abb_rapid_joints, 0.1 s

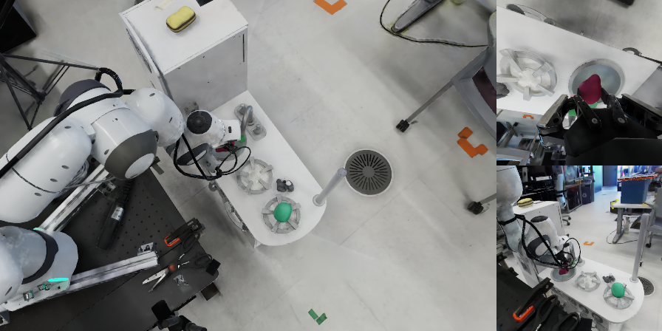R joints 9 73 2 -99 6 186 -13, 597 124 50, 23 7 -97, -30 95 0, 48. Camera 386 -348 1366, 17 26 -95, 84 -55 0
MoveAbsJ [9.5,73.0,2.1,-99.2,5.8,186.5,-13.1], vmax, fine, tool0;
g_MoveTo 48.0;

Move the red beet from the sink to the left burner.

MoveAbsJ [-0.1,65.2,4.6,-107.5,-1.4,182.9,-22.0], vmax, fine, tool0;
g_MoveTo 8.1;
